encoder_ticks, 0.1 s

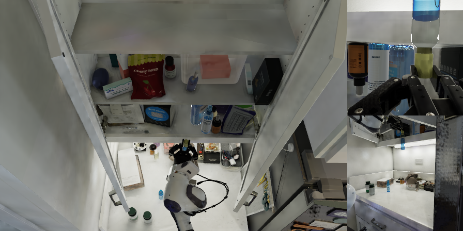R joints 9 -28 -4 -117 -59 151 56, 587 -6 582, 92 -31 -25, 31 95 -1, 24. Camera -41 146 1744, 56 -8 -83, -13 -99 1
2155,1725,1998,714,1380,3770,2687,24

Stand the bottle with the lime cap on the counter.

2021,1699,2083,582,1223,3810,2916,0
